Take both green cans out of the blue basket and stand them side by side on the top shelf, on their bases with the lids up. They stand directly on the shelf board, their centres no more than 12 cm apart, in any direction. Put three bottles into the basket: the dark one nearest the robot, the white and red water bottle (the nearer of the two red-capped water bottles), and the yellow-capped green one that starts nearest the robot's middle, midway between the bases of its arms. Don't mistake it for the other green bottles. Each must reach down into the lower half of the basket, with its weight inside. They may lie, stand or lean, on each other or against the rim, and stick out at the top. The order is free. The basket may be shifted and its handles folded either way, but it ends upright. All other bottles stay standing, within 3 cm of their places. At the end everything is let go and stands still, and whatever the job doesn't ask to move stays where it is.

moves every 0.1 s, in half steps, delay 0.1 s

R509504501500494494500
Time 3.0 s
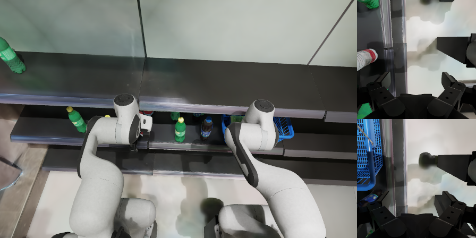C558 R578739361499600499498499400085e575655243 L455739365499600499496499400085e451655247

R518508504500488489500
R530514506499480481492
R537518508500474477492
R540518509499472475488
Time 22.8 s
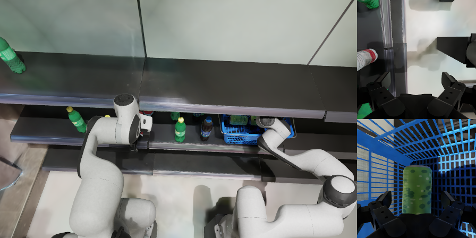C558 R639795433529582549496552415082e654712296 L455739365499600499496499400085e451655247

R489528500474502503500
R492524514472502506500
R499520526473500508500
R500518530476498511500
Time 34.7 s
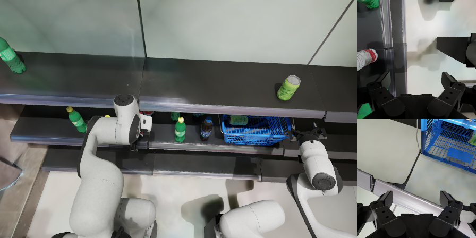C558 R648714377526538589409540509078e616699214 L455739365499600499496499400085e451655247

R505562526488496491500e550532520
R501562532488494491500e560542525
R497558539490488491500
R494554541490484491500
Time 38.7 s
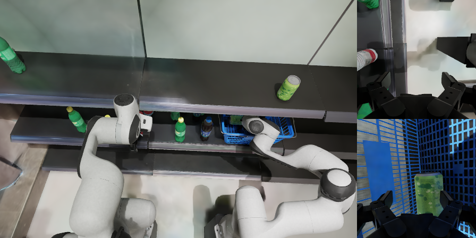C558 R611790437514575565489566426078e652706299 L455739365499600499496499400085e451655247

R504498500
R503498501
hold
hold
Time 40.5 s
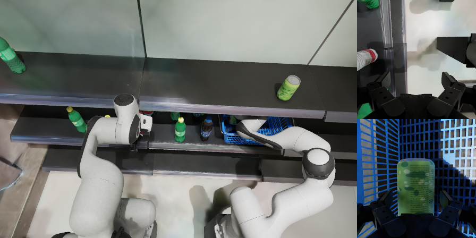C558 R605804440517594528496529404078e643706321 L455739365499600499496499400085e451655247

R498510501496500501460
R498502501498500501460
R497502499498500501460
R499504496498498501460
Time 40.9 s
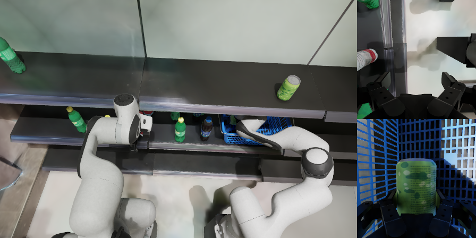C558 R605805440516595527496528404059e642708322 L455739365499600499496499400085e451655247

R499504496498498501460
R499504496498500501460
R499504498
R502496495504502499490
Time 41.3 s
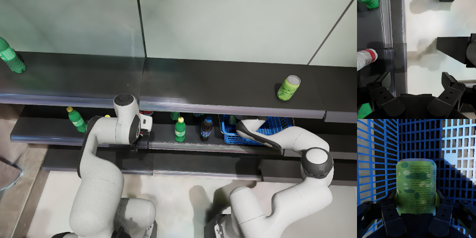C558 R605805440516595527497528404059e642707322 L455739365499600499496499400085e451655247

R504490492509504497490
R510474486519506493490
R513460484524508491490
R517450487529508492490
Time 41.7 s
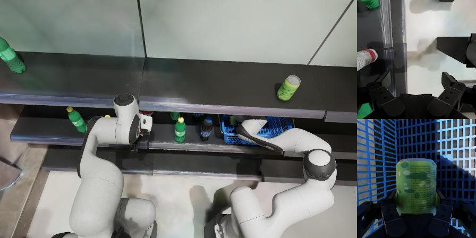C558 R606804438520592533494535406059e644705318 L455739365499600499496499400085e451655247

R516454490531508493490
R514462497530508495490
R513468500526506497490
R506476504514502497490
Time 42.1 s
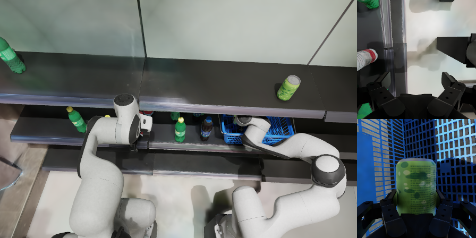C558 R609797436526583549490553416059e646700311 L455739365499600499496499400085e451655247

R502484506506500498490
R500490504
R500490506
R500492506
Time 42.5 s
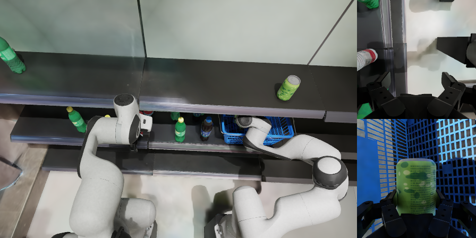C558 R610795436526581552490556418059e646700309 L455739365499600499496499400085e451655247

R500492506
R500494504
R501496502
hold
hold
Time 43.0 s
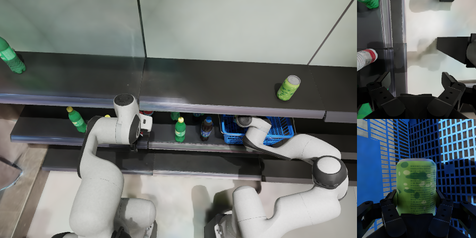C558 R610794437527581552490556418059e646699309 L455739365499600499496499400085e451655247

R505486502511502502490
R510474505521504505490
R516460503531504508490
R519452499534506511490
R518440496535508515490
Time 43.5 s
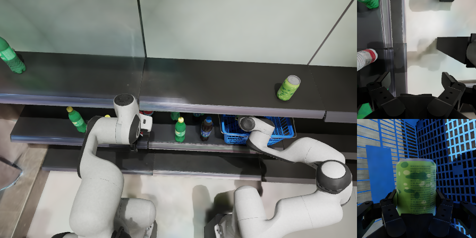C558 R612788438525573564485568428059e648700304 L455739365499600499496499400085e451655247

R517434489533510515490
R519426476530512519490
R519422470529514521490
R519424453522514526490
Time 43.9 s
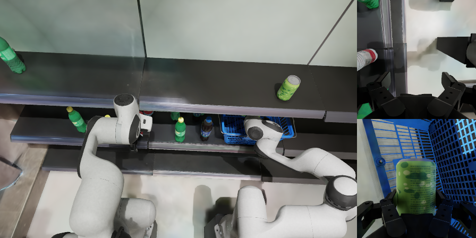C558 R616774435523560577470579447059e652702290 L455739365499600499496499400085e451655247

R518428444518514525490e513526402
R514442439510512522490e505522404
R511452438506510521490
R508464440501508519490
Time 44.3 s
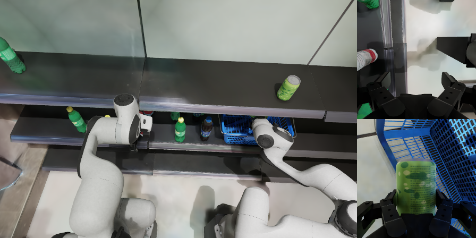C558 R620761424521555581451578460059e654705271 L455739365499600499496499400085e451655247

R510462441501508519490
R510464439498506518490
R509464437498506518490
R510464435495506517490e470494419
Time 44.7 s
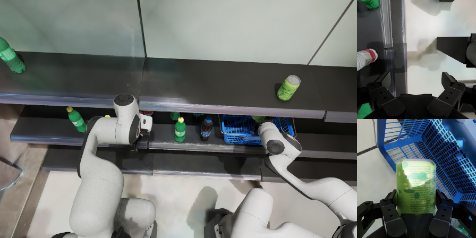C558 R622754412517558580439570463059e650704256 L455739365499600499496499400085e451655247

R510464435494506517490
R507466438494504517490
R508464440495504517490
R507466438495504517490
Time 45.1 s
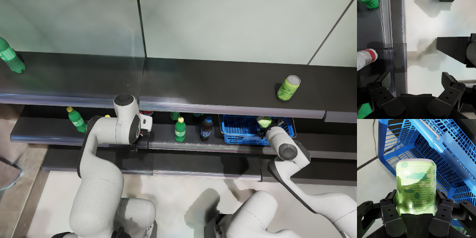C558 R624748399514563577429560464059e643702240 L455739365499600499496499400085e451655247

R504462437496502518490
R504460437496502518490
R503458437498502518490
R502454435498502518490
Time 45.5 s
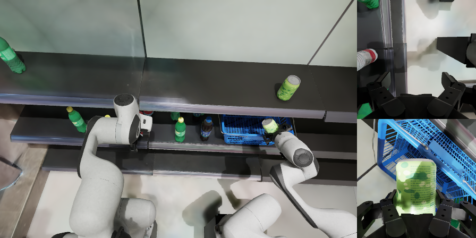C558 R625741387508567574421549464059e633704226 L455739365499600499496499400085e451655247

R497438429501502521490
R494424421502502523490e419550425
R487412435506500523490e430536443
R483410455508500521490
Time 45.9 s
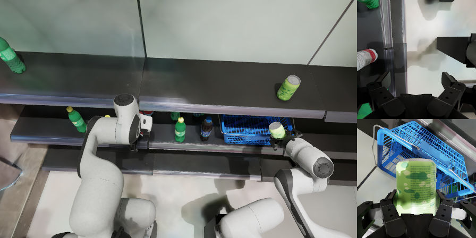C558 R625728372499566575413537466059e621713213 L455739365499600499496499400085e451655247

R476398487513498523490
R470388507515498524490e512490509
R470384528517500524490e516456520
R469390537518504521490
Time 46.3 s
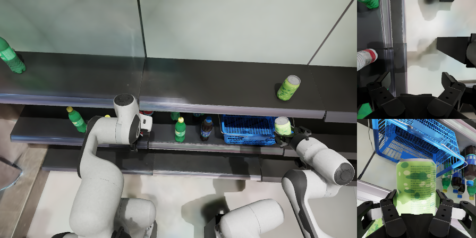C558 R620707370488558581408525469059e618715210 L455739365499600499496499400085e451655247

R464400547520502520490
R462406554523498521490e535454538
R471426560520500518490e526440542
R475440558516504515490
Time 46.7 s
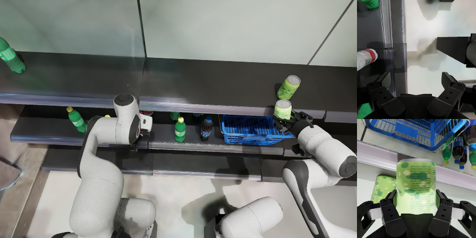C558 R613688379482544588405515473059e622705216 L455739365499600499496499400085e451655247

R475462558516502515490
R474468563519500517490
R479478565518500515490
R482488566517502513490
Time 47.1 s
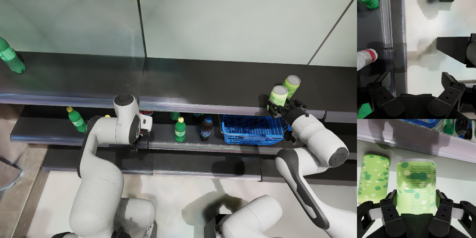C558 R607681392479532592403507475059e625691226 L455739365499600499496499400085e451655247

R488496560517502511490
R491504552514502510490
R494500541512502509490
R498502529508502505490
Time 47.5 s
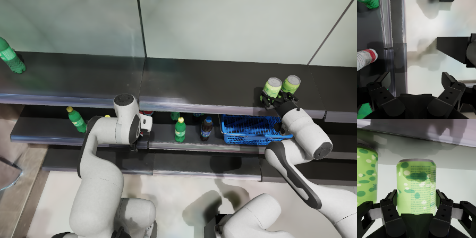C558 R603682403478522595403502477059e625679237 L455739365499600499496499400085e451655247

R502508523508502504490
R500508517506500504490
R501504515506500504490
R503504508
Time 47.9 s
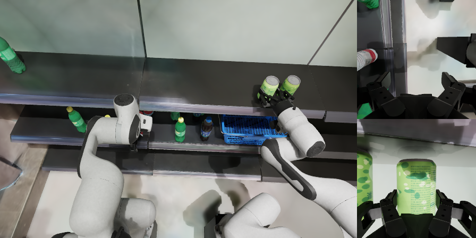C558 R603685407478518596403501477059e624672244 L455739365499600499496499400085e451655247

R505506502505502502490
R504508500
R503510501
R504504500
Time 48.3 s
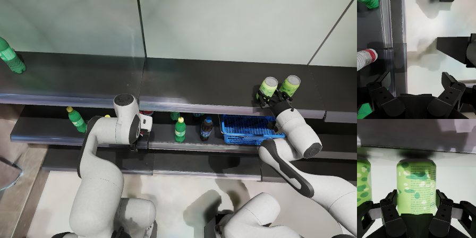C558 R603687408478516596402500478059e624671246 L455739365499600499496499400085e451655247

R504498500503500501519
R503498501503500501519
R503498501502500499519
R502498499500500500513
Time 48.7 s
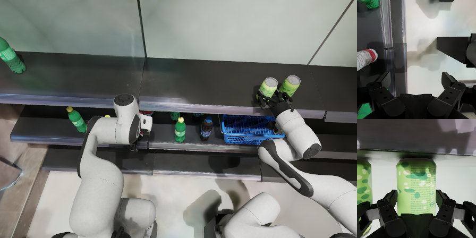C558 R603687408478515596402500478069e624670247 L455739365499600499496499400085e451655247

R504500499500502500505
hold
hold
hold
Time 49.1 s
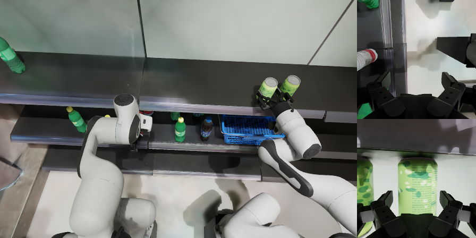C558 R603687408479515597402500479078e623670246 L455739365499600499496499400085e451655247

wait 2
R507494472
R513490444
R514492435
R508498442496496495500e517582424
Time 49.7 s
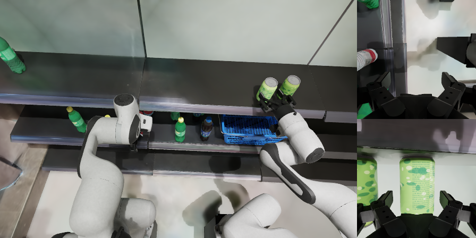C558 R605686401479515597402500479078e624676239 L455739365499600499496499400085e451655247

R494498455493492492500e520580444
R477496455488488485500
R466504453487486477500
R446514464483484472506
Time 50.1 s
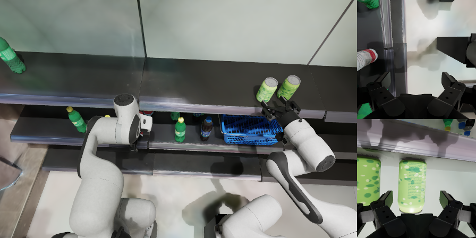C558 R603686392475522594404507473078e627691227 L455739365499600499496499400085e451655247

R442514475485482471506
R439514484485480471505
R438514489485478471500
R443516491485478471500
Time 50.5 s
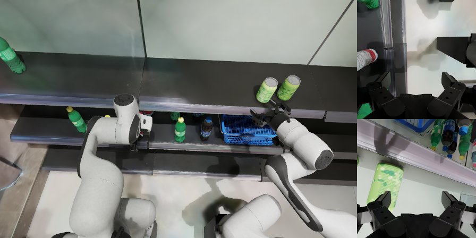C558 R590689387470538587412524459084e629698225 L455739365499600499496499400085e451655247

R444516493488478473500
R446518492490476472500
R446520492490476472500
R449520489490476474500
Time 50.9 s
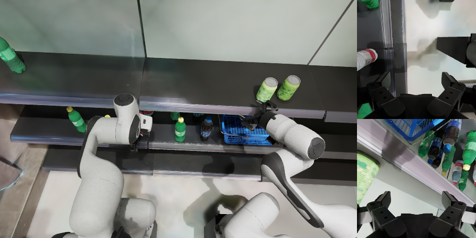C558 R578693385465552578427537443084e634697231 L455739365499600499496499400085e451655247

R451520488492474473500
R454520485494474472500
R455520482495472474500
R457520482497472474500
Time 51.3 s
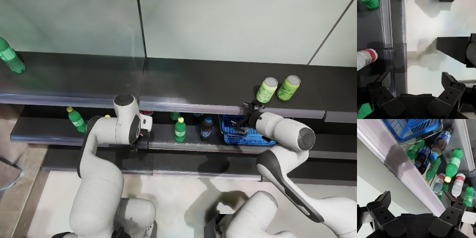C558 R568698382463563568448547429084e638695237 L455739365499600499496499400085e451655247

R459522481497472475500
R463522480499472475500
R462524478499472475500
R465524479502472476500
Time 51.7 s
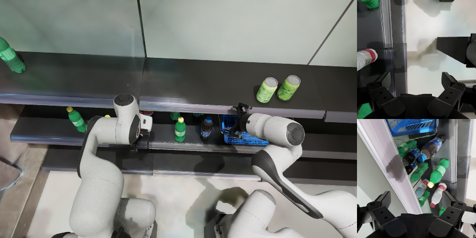C558 R559703378462571560474554420084e641695243 L455739365499600499496499400085e451655247

R465524481502472476500
R468528482504472475500
R469528484504470475500
R472530487506470476500
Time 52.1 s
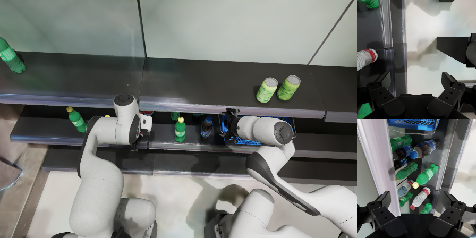C558 R551708373464576553501558418084e643694249 L455739365499600499496499400085e451655247

R474532488507470478500
R475536494509470479500
R473538497509470479500
R474540505511472479500
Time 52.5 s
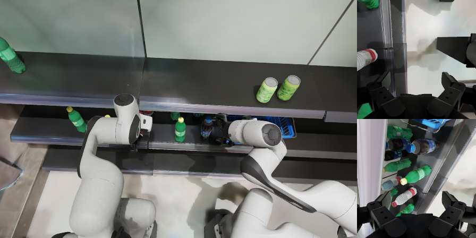C558 R545715371465579550529560425084e645693254 L455739365499600499496499400085e451655247

R473542508511472479500
R473544514514470480500
R472544517514470480500
R472546521516472479500
